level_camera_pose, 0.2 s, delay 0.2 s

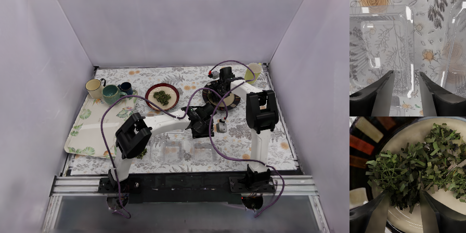R 223 921 669, -26 86 45, 87 1 49, 38. L 107 881 426, 40 91 15, -1 16 -99, 32. Camera 944, -2 86 51, 100 2 0
R556730417474586545587501549038 L527720356540591515499516401032

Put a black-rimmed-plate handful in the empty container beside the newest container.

R556723417475584548587498549034 L517704371540588525528515405045
